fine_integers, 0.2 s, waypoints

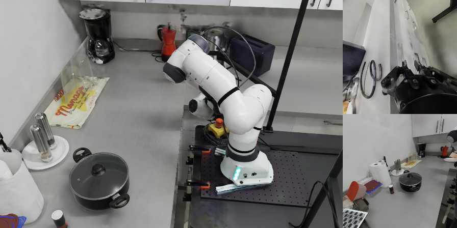R -14 -486 -50, -66 -45 -60, 9 74 -67, 34. Camera 202 880 1108, 7 -76 -64, -100 -10 0
-1383,-48555,-4963,-4426,-23110,8417,3383

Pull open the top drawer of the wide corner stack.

-1775,-49188,-5274,-4578,-23229,8764,3381
